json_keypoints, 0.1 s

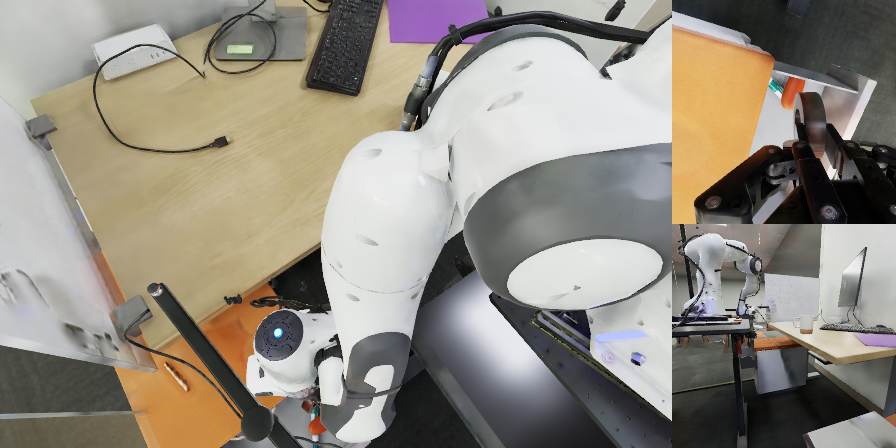R 204 463 -161, -20 1 -98, -93 -30 19, 20. Camera 163 445 676, 37 -26 -89, -56 -83 1
{"arm": {"points": [228.7, 461.0, -43.0, 223.1, 468.7, -164.3, 185.9, 456.7, -156.8]}}

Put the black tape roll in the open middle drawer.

{"arm": {"points": [210.0, 477.1, -91.8, 198.6, 483.3, -211.5, 180.6, 475.1, -208.5]}}
